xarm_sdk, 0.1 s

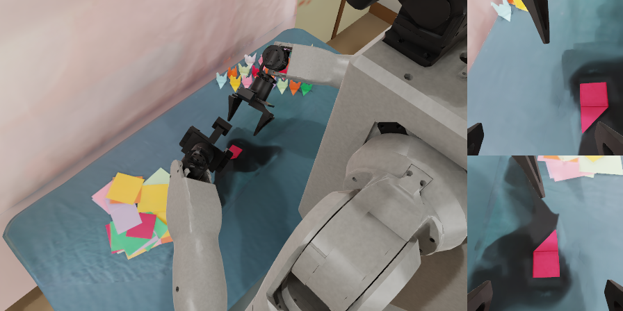R 465 -76 91, -16 75 -65, 98 21 0, 89. L 475 39 104, 45 -66 -60, -89 -28 -35, 89. Camera -8 401 1000, 39 -36 -85, -68 -73 0
right.set_servo_cartesian([465.0, -75.8, 91.2, 179.7, -49.8, 102.4])
right.set_gripper_position(841)
left.set_servo_cartesian([475.0, 39.2, 104.4, -149.7, -45.6, -95.1])
left.set_gripper_position(840)

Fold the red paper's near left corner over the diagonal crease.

right.set_servo_cartesian([464.2, -74.6, 92.2, 180.1, -50.0, 102.1])
right.set_gripper_position(850)
left.set_servo_cartesian([472.2, 40.1, 105.5, -150.3, -46.2, -94.8])
